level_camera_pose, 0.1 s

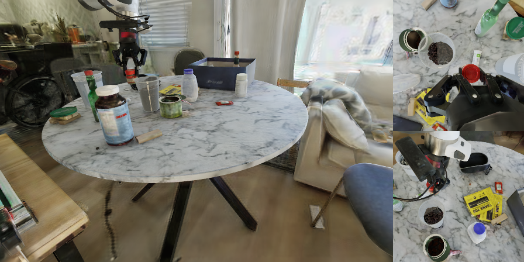R -273 152 802, -4 95 -31, -99 0 11, 45. Camera 284, -2 47 88, 100 4 0
R432538450496595469401500511045

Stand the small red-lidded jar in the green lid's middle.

R414531437499595470400501508029
